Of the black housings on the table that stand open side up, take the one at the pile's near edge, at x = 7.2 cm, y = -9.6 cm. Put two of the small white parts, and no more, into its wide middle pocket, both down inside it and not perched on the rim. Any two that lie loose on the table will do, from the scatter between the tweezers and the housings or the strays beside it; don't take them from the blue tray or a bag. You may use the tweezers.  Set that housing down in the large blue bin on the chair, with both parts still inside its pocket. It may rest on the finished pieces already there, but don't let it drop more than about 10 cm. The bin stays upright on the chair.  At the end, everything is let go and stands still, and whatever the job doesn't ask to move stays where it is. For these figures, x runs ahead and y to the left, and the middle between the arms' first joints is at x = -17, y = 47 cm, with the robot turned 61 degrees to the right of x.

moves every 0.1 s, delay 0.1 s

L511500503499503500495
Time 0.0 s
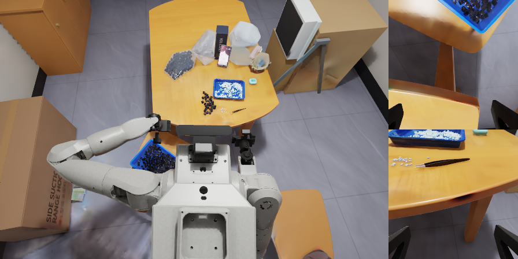C562 R572809407505533594600496496089e562802248 L446797407499595532400498501089e356732333

L522500507499505500495
L535500510499508500495
L541500511499509499495
L541499511498509499495
L539499512498509500495
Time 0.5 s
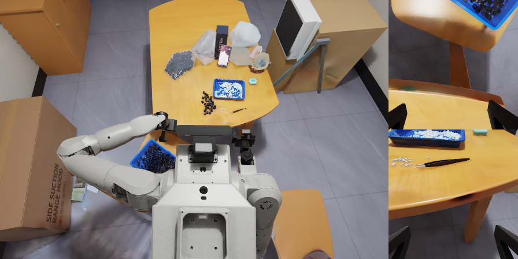C562 R572809407505533594600496496090e562802248 L458798410501596529401498511080e362737342

L539500512498510500495
L541499512499510500495
L528499508499506500495
L528499508499506499495
L531500509499507500495
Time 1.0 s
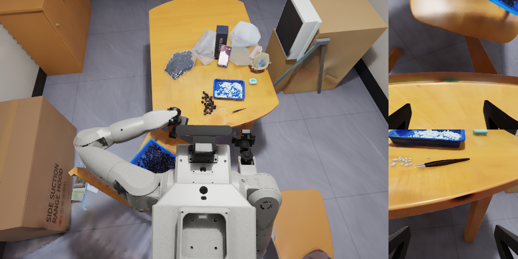C562 R572809407505533594600496496090e562802248 L474799414504597525403498525071e374743356

L536500512499509500495
L531498507499507499495e519497523
L529498507499506499495e519494523
L529497511499507500495
L536497515499508500495
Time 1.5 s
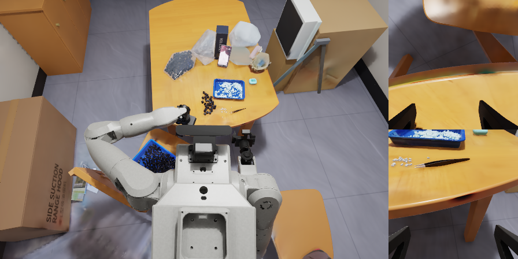C562 R572809407505533594600496496090e562802248 L487800417506597522407498535062e383743366

L530496508499507500495
L530497506499507500495e522491522
L530500509498507500495e524487524
L535498515499508500495
L529493511500506499495
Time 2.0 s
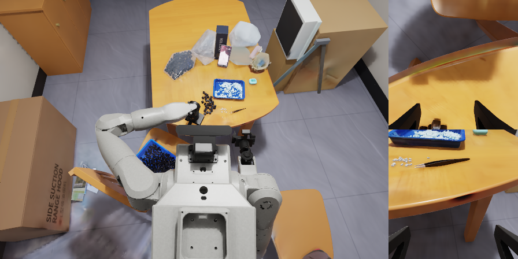C562 R572809407505533594600496496090e562802248 L501802421506598518411497546053e395742376

L529496508499507500495
L531499509498508500495e527486521
L538499512499508500495e533484524
L529493509500506500495
L530492509500506499495
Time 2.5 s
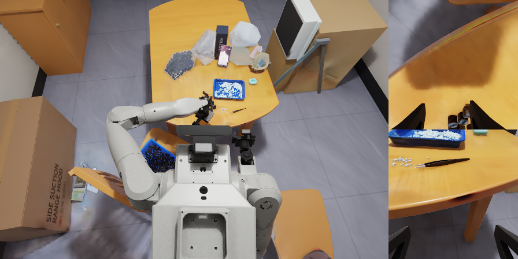C562 R572809407505533594600496496090e562802248 L516802425507599514418498557043e409738385

L531498510499508500495
L536501513498508500495e535489517
L529499505498506499495e526485514
L528495508500507500495
L530494511500508500495
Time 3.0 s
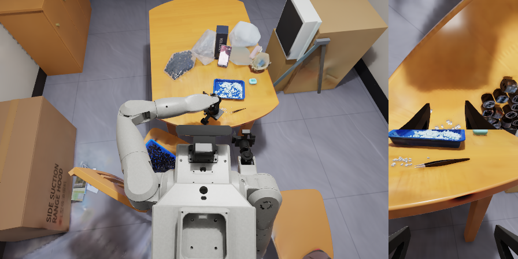C562 R572809407505533594600496496090e562802248 L530802428509599510425500566034e423734392

L529497513500506501495
L529498509500506501495
L526498509500505499495
L519500509501504500495
L509505505500502500495
